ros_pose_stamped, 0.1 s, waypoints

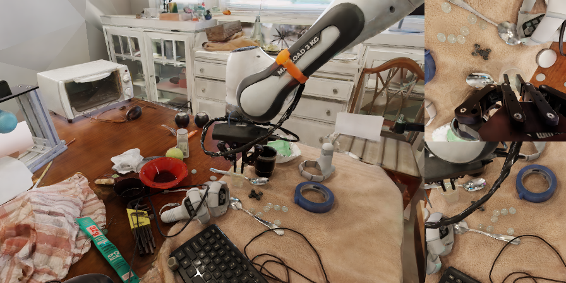R 606 -15 78, -2 1 -100, 95 30 -2, 18. Camera 362 541 538, 45 -73 -52, -85 -52 0
pose: {position: {x: 0.6064, y: -0.0153, z: 0.0777}, orientation: {x: -0.590, y: -0.807, z: 0.003, w: 0.012}}
gripper: {position: 0.0184}

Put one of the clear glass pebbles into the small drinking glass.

pose: {position: {x: 0.6030, y: -0.0133, z: 0.0968}, orientation: {x: -0.588, y: -0.809, z: 0.000, w: 0.004}}
gripper: {position: 0.0315}
